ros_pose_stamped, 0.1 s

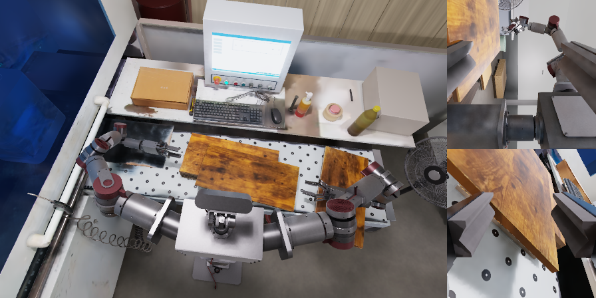R 273 -431 153, 25 94 -23, 64 1 76, 50. L 368 276 222, -11 -99 0, -1 0 100, 67. Camera -184 -4 1379, 46 3 -89, 10 -99 2
right_pose: {position: {x: 0.2725, y: -0.4308, z: 0.1533}, orientation: {x: -0.350, y: -0.700, z: -0.609, w: 0.127}}
right_gripper: {position: 0.0498}
left_pose: {position: {x: 0.3680, y: 0.2757, z: 0.2219}, orientation: {x: 0.708, y: -0.041, z: -0.036, w: 0.704}}
left_gripper: {position: 0.0666}

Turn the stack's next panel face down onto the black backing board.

right_pose: {position: {x: 0.2678, y: -0.4308, z: 0.1352}, orientation: {x: -0.245, y: -0.735, z: -0.630, w: 0.055}}
right_gripper: {position: 0.0484}
left_pose: {position: {x: 0.3671, y: 0.2732, z: 0.2221}, orientation: {x: 0.707, y: -0.042, z: -0.039, w: 0.705}}
left_gripper: {position: 0.0679}
